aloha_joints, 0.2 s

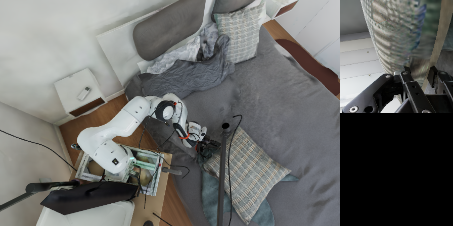R joints -25 87 -34 -87 -106 133 103, 226 -658 115, -17 -97 -16, 14 13 -98, 28. Camera -40 -313 1373, 34 7 -94, 20 -98 0
[-0.429, 1.525, -0.592, -1.519, -1.851, 2.328, 1.791, 0.32]

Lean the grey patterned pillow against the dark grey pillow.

[-0.408, 1.384, -0.600, -1.639, -1.885, 2.395, 1.797, 0.00]
